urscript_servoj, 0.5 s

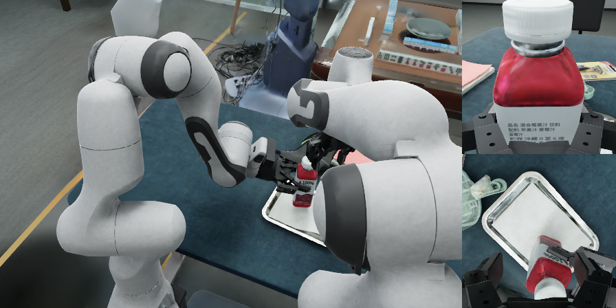R joints -3 -17 22 -140 7 123 110, 417 -100 276, 0 -1 -100, -63 77 -1, 64. L joints 22 22 -37 -141 -107 128 119, 461 -47 137, 25 -92 -31, -96 -26 0, 55. Camera -332 -123 1012, 66 26 -71, 37 -93 0
servoj([-0.0601, -0.3020, 0.3917, -2.4414, 0.1275, 2.1516, 1.9160]) # right
rq_move(64) # right
servoj([0.3896, 0.3897, -0.6471, -2.4565, -1.8724, 2.2408, 2.0722]) # left
rq_move(90) # left

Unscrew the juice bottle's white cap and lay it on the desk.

servoj([-0.0776, -0.2167, 0.4330, -2.3756, 0.1092, 2.1726, 2.0640]) # right
rq_move(63) # right
servoj([0.3442, 0.4090, -0.6596, -2.4651, -1.9590, 2.2929, 2.1250]) # left
rq_move(210) # left
